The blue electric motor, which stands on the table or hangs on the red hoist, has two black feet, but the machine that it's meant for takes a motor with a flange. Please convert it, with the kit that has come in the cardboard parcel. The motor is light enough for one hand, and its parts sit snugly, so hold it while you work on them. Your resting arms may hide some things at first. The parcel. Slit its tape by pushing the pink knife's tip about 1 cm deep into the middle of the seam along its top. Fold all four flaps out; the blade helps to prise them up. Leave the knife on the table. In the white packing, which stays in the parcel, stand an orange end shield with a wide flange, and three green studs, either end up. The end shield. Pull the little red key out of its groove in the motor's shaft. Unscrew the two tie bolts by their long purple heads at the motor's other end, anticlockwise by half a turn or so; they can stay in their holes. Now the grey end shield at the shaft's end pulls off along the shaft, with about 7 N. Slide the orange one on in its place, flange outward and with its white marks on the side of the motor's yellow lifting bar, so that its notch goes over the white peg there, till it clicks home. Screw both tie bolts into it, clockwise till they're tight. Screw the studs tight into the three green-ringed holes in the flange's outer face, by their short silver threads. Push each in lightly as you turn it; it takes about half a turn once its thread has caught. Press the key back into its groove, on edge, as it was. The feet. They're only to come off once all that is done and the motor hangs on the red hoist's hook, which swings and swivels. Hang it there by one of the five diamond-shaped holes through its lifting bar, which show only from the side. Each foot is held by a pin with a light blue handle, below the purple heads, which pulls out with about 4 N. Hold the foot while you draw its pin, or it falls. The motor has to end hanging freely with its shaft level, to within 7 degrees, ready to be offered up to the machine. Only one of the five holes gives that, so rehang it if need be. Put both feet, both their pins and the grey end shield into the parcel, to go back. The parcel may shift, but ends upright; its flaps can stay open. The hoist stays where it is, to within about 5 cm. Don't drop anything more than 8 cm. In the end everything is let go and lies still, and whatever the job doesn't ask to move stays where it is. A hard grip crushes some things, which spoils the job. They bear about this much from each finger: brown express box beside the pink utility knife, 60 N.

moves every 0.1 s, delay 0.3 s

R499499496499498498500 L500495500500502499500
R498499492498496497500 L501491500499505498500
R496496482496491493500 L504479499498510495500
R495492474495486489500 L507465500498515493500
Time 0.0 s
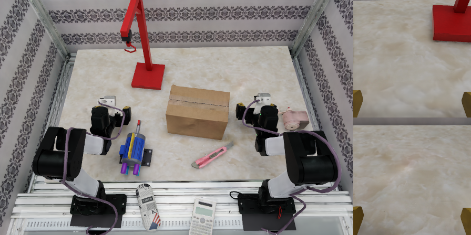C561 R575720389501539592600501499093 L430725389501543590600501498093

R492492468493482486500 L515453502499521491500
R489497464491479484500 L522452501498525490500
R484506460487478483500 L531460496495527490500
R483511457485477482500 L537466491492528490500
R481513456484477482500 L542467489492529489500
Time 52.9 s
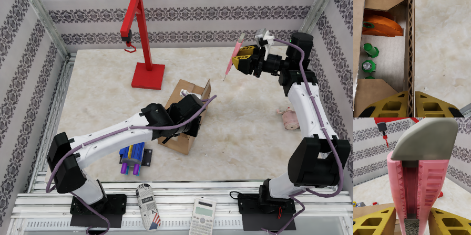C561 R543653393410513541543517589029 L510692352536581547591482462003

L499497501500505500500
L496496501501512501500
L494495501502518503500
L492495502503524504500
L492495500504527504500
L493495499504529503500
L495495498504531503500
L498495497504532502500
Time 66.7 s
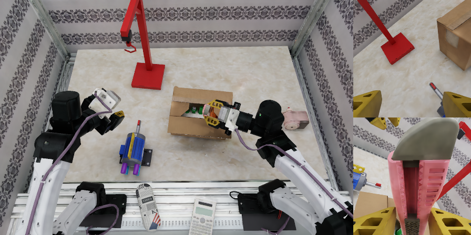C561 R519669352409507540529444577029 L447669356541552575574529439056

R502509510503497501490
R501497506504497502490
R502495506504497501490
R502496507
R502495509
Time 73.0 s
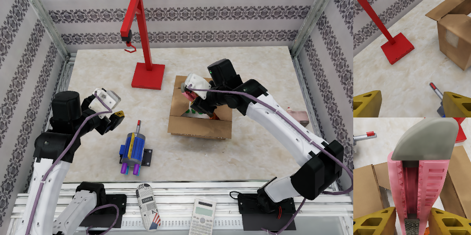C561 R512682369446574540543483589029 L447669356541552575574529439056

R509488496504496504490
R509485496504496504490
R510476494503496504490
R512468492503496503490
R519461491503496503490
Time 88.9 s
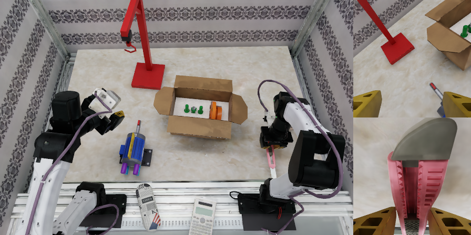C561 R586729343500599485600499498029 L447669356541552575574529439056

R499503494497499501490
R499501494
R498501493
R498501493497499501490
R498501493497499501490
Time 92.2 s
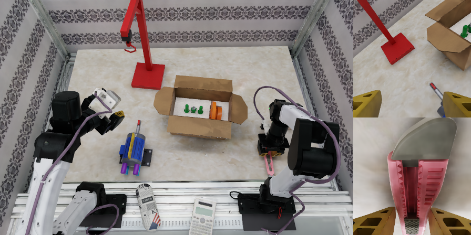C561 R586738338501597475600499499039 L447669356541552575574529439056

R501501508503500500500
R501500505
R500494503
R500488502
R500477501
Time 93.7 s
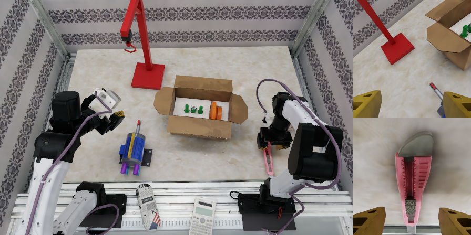C561 R587730342501598479600499499050 L447669356541552575574529439056

R500497498
hold
hold
hold
hold
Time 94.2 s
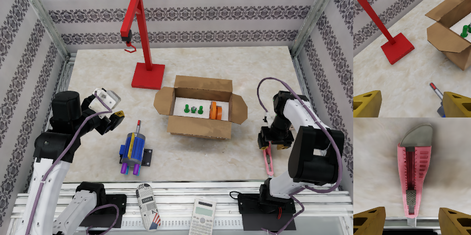C561 R587727341501598479600499500050 L447669356541552575574529439056

R501495501 L501500500499501499500
R501490501 L503500501498503498500
R502478501 L508500502496505496500
R502470499 L514499502495509495500
R501461498501497500500 L519496501493512492490
R500457496501495501500 L522495500491515490490
R500470494499496501500 L517496497493512492494
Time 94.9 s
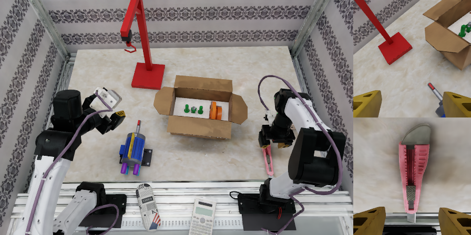C561 R587723342501598480600499500050 L448670356543554572573527437056

R496473495500493501500 L519498495491513492490
R493474497501490502500 L521500494489515491490
R488472503506485502500 L522497495490515491488
R483472508510480503500 L521499494490515491493
R479476509511477504500 L516500491491512493500
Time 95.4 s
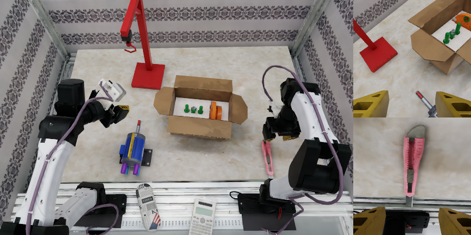C561 R587709343502599485600499505050 L454670360556556561566515426040

R478478511511477505500 L514498491492510494500
R476481514511476505500 L509498491494507495500
R474482516511475504500 L507499491495506496500
R470485517510474504500 L505500490496504497500
R468486519509474504500 L504500491496504498500
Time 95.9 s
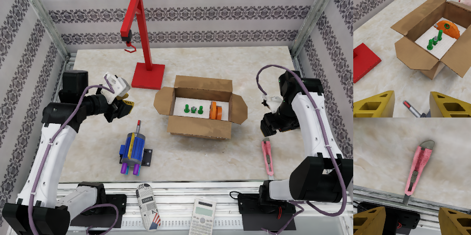C561 R581698346502600498596499529050 L459670361566556550558504418031

R465489521508474504500 L503500492496503498500
R463491523507474503500 L503500492496503498500
R461495525506474503500 L503500493497503498500
R460499527505473502500 L502501496498502499500
R459500528505473502500 L500501498
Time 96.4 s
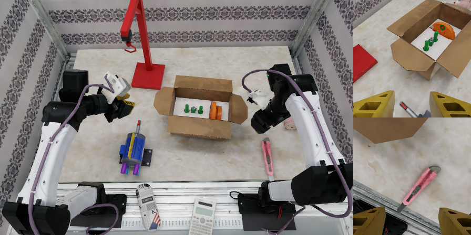C561 R570691350497600509581497559050 L460669360568556547556502417031

R458499530506473503500
R457498531506473503500
R456499531507473503500
R454500532507473503500
R453500531507474504500
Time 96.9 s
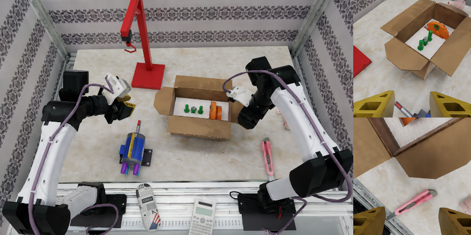C561 R557689355493599510556495582050 L461669358570556544554499416031

R451502533506477504500
R449504533506480504500
R457506528505486504500
R457509528504490504500
R455511528504493504500
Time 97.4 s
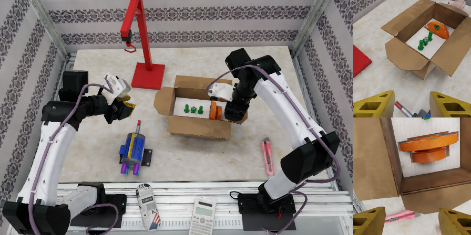C561 R543687362489599511528492596050 L461669358570556544554499416031

R453511529504494504500
R454516527503496503500
R459517526503498503500
R462518525503500504500
R468516522503502504500
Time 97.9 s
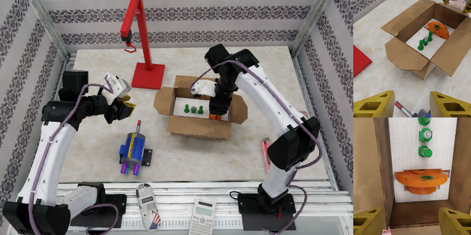C561 R529688368487599511514491599050 L461669358570556544554499416031

R471516521503502504500
R474514520503503503500
R475515520503502503500
R476515519503502503500
R478515518503502503500
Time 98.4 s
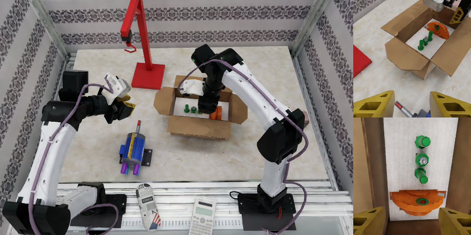C561 R521692372486599511512491599050 L461669358570556544554499416031

R480513517504502503500
R481514517504502503500
R482516516503502503500
R484517516503502502500
R485517515502502502500
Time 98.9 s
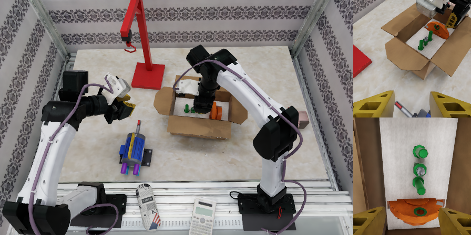C561 R518693373486598511512491599050 L461669358570556544554499416031

R486517513502502502500
R487517512
R487517512
R488517511
R489516510
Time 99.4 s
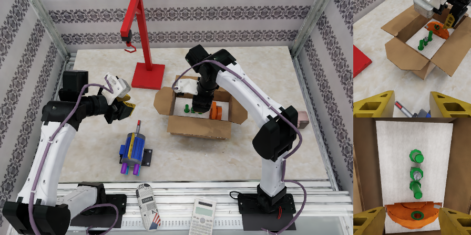C561 R516694374485598512512490599050 L461669358570556544554499416031

R492511507
R496504505
R498499503
R500498502
hold
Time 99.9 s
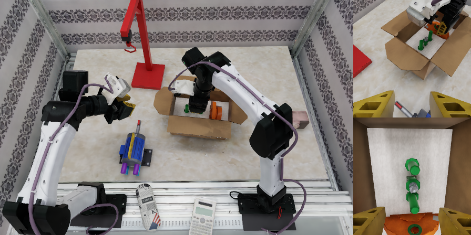C561 R514698377484598513514489598050 L461669358570556544554499416031

R501499499
R501499499
R501499499
R501499499
R501499499
R501499499
R501499499
R501499499
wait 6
R501502500500500499495
R500505501500500500495
R499513502500500500484
R497518504500500500487
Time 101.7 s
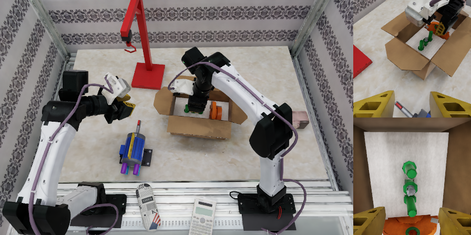C561 R513698377483598514514489598049 L461669358570556544554499416031

R496514506501500501493
R494511508503500502493
R494511508502500502493
R495512507
R495509507
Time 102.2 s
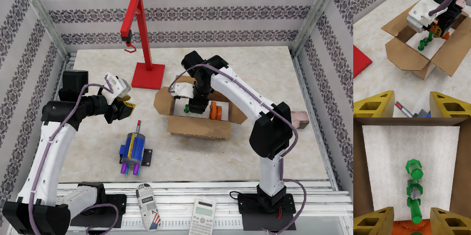C561 R514703377485598512514490599032 L461669358570556544554499416031

R496511507
R496511506
R496510506
R496509506
R496509506
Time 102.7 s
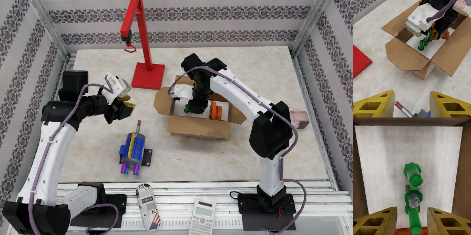C561 R513706377485598512514490598027 L461669358570556544554499416031

R497507506
R497505505
R497504505
R497504505
R497504504
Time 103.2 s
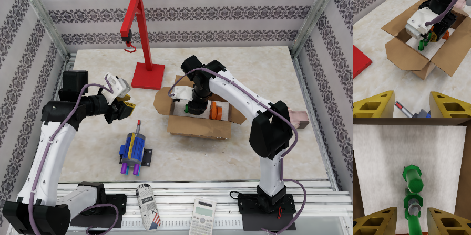C561 R513708377485598512514490598027 L461669358570556544554499416031

R498504504
R499504503
R499503502
R500503501
R500503500
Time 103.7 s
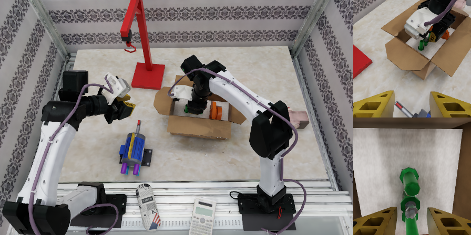C561 R512708378484598514514489598027 L461669358570556544554499416031

hold
hold
hold
R501500500500500500495
R500500500500500500495
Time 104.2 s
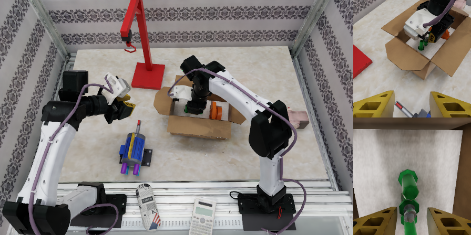C561 R512709379484598514514489598027 L461669358570556544554499416031

R501500500500500500494
R500500500500500500494
R500500500500500500494
R500500500500500500494
R500500500500500500494
R500500500500500500494
